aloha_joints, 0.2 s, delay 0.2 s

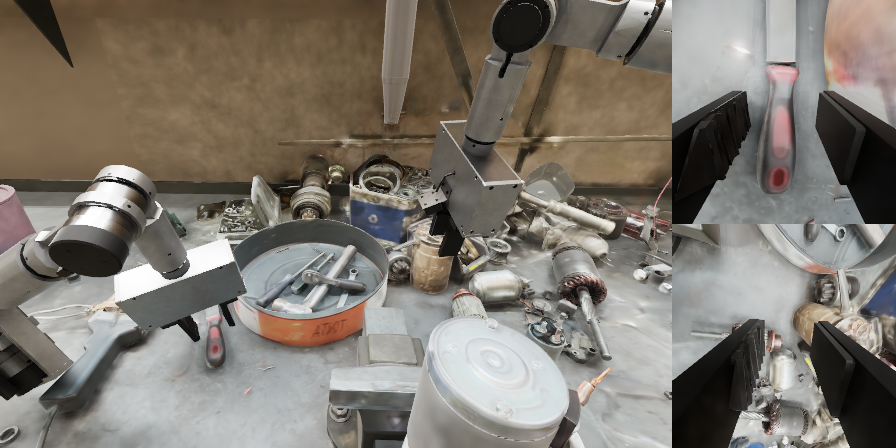R joints 58 63 -17 -62 112 92 -37, 633 -175 176, 27 -1 -96, 96 9 27, 34. L joints -7 69 -43 -103 -63 121 -113, 593 202 37, 32 -1 -95, 40 -91 14, 49. Base. Camera 207 4 441, 87 -2 -49, -2 -100 1
[-0.124, 1.198, -0.759, -1.796, -1.107, 2.118, -1.964, 0.67, 1.006, 1.097, -0.293, -1.078, 1.948, 1.606, -0.654, 0.47, 0.000, 0.000, 0.000]

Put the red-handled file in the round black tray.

[-0.093, 1.190, -0.738, -1.790, -1.080, 2.091, -1.951, 0.06, 1.006, 1.097, -0.293, -1.078, 1.948, 1.606, -0.654, 0.45, 0.000, 0.000, 0.000]
